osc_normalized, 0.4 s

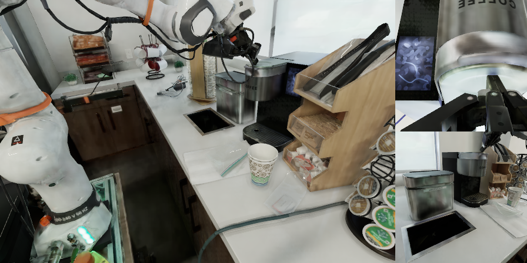R 677 64 342, 69 9 -71, -12 99 0, 0. Camera 199 -516 487, 32 80 -50, 91 -41 -9

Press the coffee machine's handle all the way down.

[-0.001, -0.002, 0.000, 0.000, 0.000, 0.000, 1.00]
